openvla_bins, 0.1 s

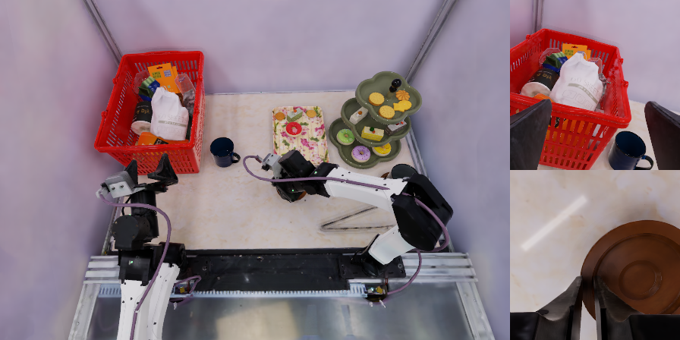R 97 81 957, -42 15 89, 60 -69 40, 11. L -275 -24 723, -16 -97 19, 96 -20 -21, 86. Camera 954, -4 -49 -87

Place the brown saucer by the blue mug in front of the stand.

149 126 129 128 134 137 0 128 128 128 128 128 128 255
